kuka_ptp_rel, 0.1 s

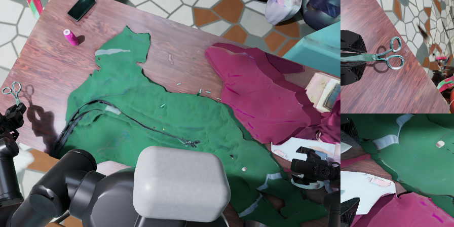R joints 16 -59 -4 -89 25 -16 67, 320 -478 83, 10 16 -98, 98 16 12, 92. L joints 44 24 53 -87 46 29 -9, 113 752 78, 53 47 -71, 67 -74 0, 16. Camera 137 23 1185, 17 7 -98, 37 -93 0

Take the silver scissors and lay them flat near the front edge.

R: PTP_REL {A1 1.78, A2 -1.11, A3 -2.50, A4 2.15, A5 1.11, A6 -3.47, A7 0.22}
L: GRIP(0.0)
